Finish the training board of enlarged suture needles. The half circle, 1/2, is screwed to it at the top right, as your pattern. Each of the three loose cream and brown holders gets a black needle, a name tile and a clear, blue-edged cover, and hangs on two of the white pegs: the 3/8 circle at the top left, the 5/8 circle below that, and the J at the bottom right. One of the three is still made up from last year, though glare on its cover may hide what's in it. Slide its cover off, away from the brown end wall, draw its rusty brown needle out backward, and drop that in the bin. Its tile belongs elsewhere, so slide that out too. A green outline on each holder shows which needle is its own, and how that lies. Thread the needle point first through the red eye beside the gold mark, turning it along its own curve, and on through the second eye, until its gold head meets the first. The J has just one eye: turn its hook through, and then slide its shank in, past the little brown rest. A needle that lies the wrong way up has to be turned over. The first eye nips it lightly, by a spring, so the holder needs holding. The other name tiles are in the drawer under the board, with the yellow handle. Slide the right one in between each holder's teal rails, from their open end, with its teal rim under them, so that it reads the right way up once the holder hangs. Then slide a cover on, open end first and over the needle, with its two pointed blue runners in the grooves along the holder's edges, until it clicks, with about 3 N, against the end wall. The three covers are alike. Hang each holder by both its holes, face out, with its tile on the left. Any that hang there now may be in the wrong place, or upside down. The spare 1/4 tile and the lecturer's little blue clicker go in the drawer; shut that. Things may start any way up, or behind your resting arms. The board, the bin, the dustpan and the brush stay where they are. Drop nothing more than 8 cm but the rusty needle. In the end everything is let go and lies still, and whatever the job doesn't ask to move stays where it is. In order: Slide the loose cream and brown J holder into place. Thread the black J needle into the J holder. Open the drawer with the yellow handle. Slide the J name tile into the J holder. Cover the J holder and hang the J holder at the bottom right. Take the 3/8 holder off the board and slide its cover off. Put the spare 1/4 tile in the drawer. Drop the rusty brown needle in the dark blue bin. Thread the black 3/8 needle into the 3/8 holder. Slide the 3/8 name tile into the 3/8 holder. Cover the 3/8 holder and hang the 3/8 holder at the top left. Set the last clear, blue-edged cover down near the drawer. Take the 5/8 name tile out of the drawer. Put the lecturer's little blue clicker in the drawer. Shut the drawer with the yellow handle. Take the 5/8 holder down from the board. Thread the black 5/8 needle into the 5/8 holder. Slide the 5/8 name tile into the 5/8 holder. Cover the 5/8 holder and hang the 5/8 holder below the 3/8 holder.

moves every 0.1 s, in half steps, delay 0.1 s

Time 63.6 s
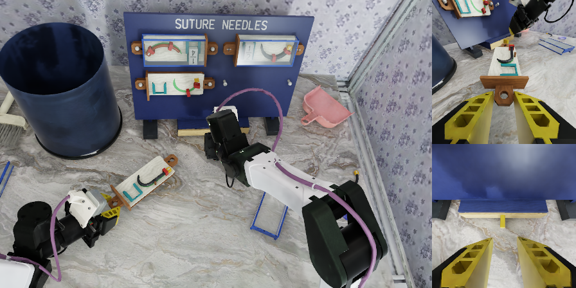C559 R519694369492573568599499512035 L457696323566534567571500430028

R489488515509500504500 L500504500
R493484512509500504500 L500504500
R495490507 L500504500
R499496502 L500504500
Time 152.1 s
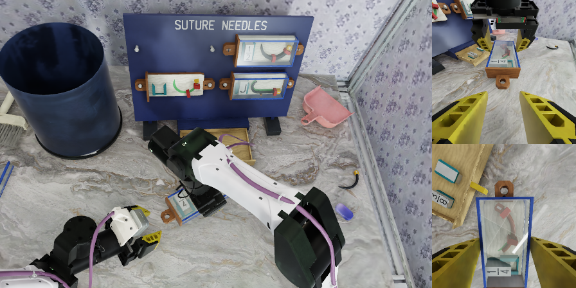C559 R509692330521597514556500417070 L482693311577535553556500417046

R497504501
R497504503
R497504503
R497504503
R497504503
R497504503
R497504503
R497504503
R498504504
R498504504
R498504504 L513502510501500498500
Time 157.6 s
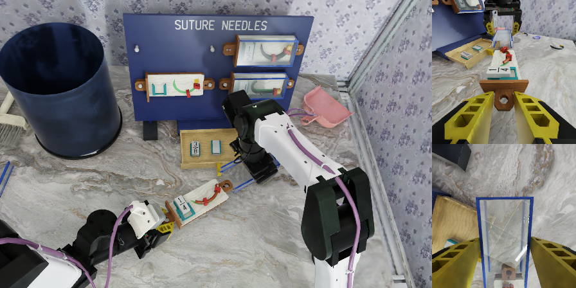C559 R541694352522597512554498416070 L490698316578535552556499417028

R502486505504494500490 L503492508
R503486503504496500490 L501492507
R503486503 L501494507
R503486503 L501494507
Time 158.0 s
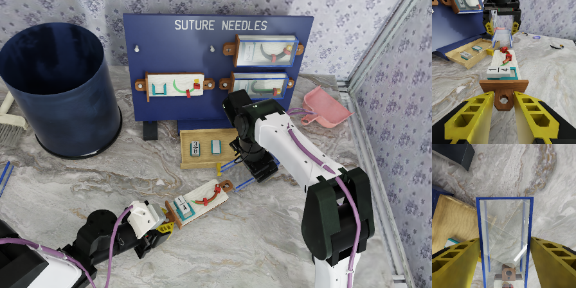C559 R541694353522597513556498417070 L490698316578535552556499417028

R503486503 L501494507
R504486502 L502494505
R502486501 L502494505
R502488501 L501494507
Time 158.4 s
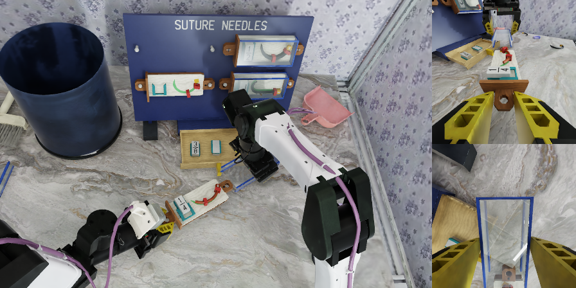C559 R541694353522597514557499418070 L490698316578535552556499417028

R503492499 L502494505
L502494505
L500496504
R502504496
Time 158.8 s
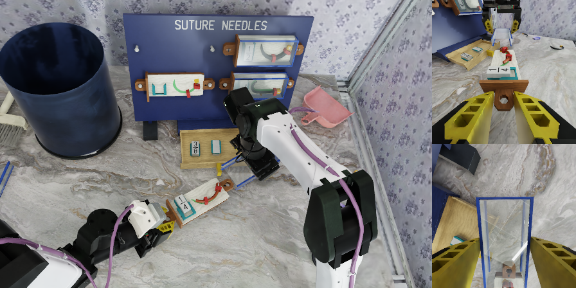C559 R541692353521596515557500418070 L490697316578535552556499417028

R502506496
R502504496
R502506496
R501504498
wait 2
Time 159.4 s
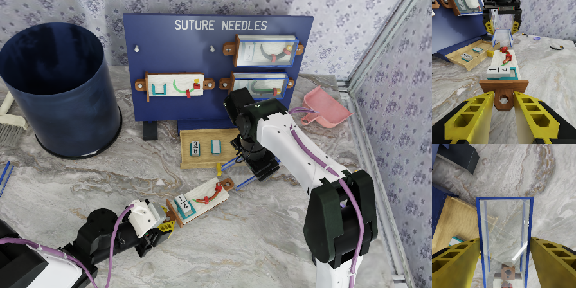C559 R542692353522596515557500418070 L490697316578535552556499417028

hold
R515500506
R529498514
R547504507500510500490
R556508496499520502490
R562516476499538502490
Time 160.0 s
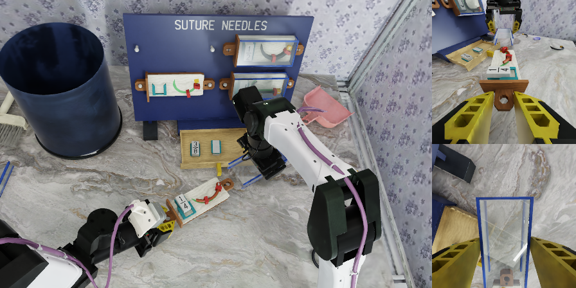C559 R549694354523597513553499415070 L490697316578535552556499417028

R565516465500554504490
R559514462504562506490
R554514464507566505490
R539522475507556505490
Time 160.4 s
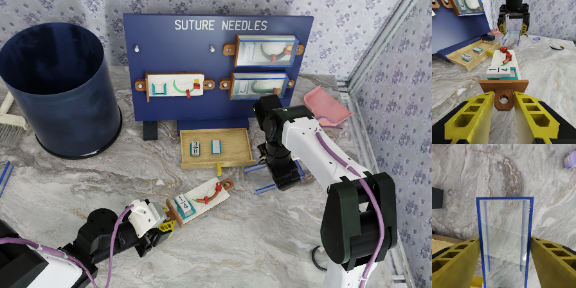C559 R559696348525597506533498406070 L490697316578535552556499417028

R524530484507546505490
R509538493505530504490
R499542497505520504490
R496538500503512503490
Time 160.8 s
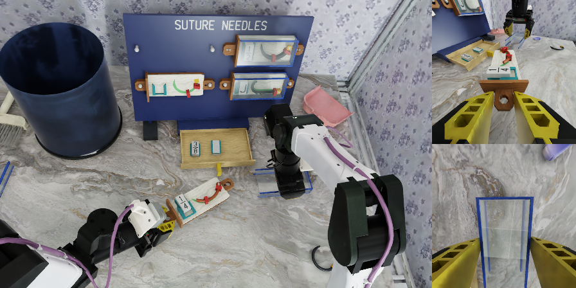C559 R564701345526597503512500401070 L490697316578535552556499417028

R494536499500508504490
R494526499498506504490
R494522498
R493520495497504503490
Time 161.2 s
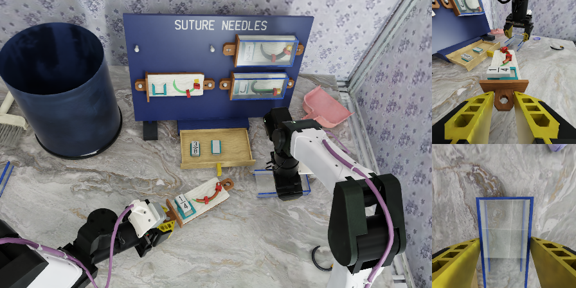C559 R564703346525597505511503401070 L490697316578535552556499417028

R494520493495504502490
R495520491495504502490
R494516493495502502490
R496516494495502502490
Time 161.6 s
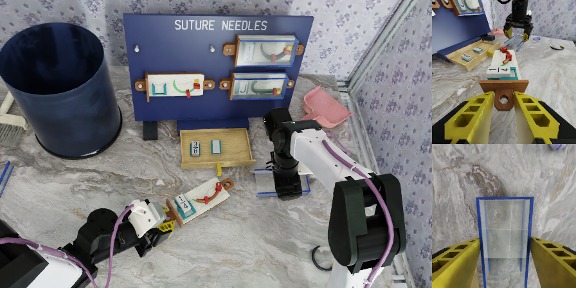C559 R564703346525597506510503401070 L490697316578535552556499417028

R496516494495500502490
R496514494
R495508496
R496504498
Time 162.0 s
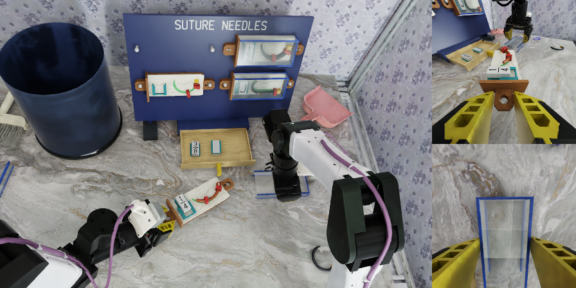C559 R564705345525597504509502400070 L490697316578535552556499417028

R496504498
R496504498
R498502499
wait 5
R499502497497500501516
R499502497497500501516
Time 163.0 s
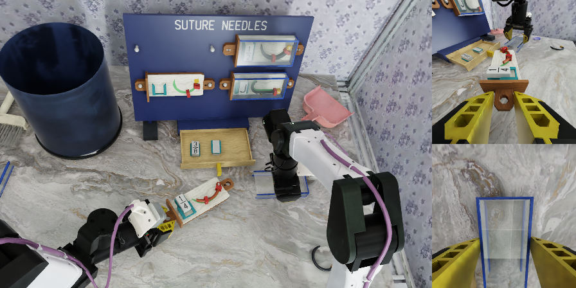C559 R564705345525597504509502400072 L490697316578535552556500417028

R500500500498500499512
R501490503
R503486503
R503486503
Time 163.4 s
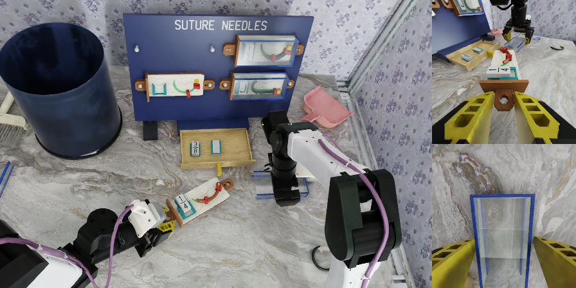C559 R564707345524597501509499400085 L490697316578535552556500417028

R504470500
R504456495499500497500
R503428493
R501404492500500500500
R473406482501494507495
R444414472501488513495
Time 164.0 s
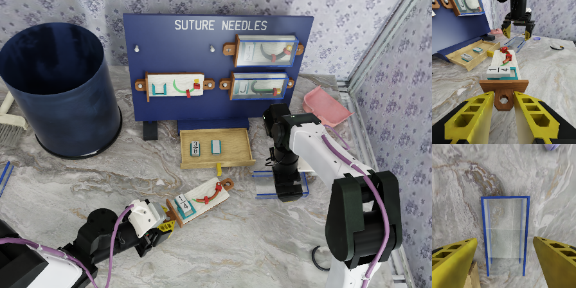C559 R563700346524597501509499400084 L490697316578535552556500417028

R397432456497478523487
R356446445492468529490
R335452439490464535484
R331452437489466537489
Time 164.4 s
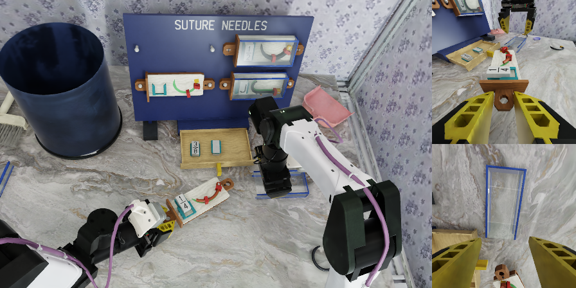C559 R548692341515599502522499402069 L490697316578535552556500417028

R337450438489468537491
R339452438487468536500
R350460439484470532500
R360472441479472528500
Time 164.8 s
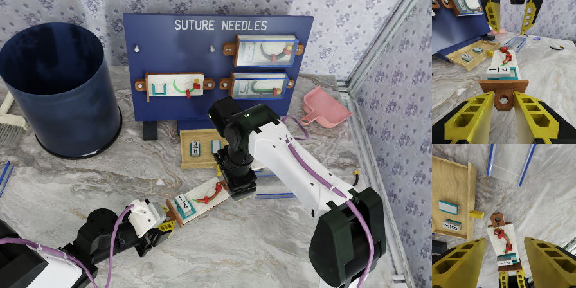C559 R518683333495600501543503410058 L490697316578534552556500417028

R379488447477476523500
R394496453477478518500
R422506463483482515500
R443514469487486510500
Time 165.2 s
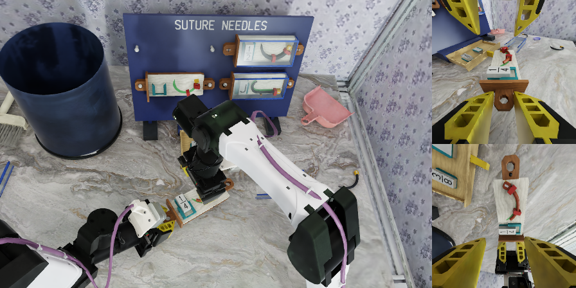C559 R502681329486599494552503415058 L490697316578534552556500417028

R469524476489492506500
R481528483492494503500
R488524488495496502500
R489522491495496502500
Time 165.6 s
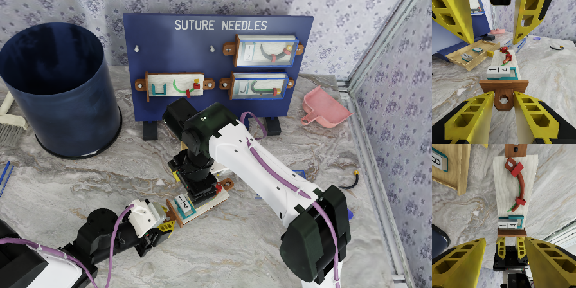C559 R498682326484598490555501416058 L490697316578534552556500417028

R486518492497496503500
R485516494497496503500
R485516494497496503500
R485516494497496503500
R487514495497496503500
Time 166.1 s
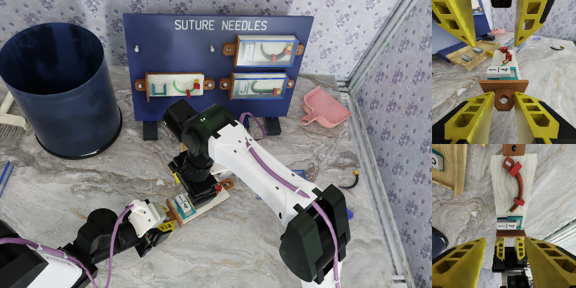C559 R498683326484598489555500417058 L490697316578534552556500417028

R491510496
R496506498
hold
hold
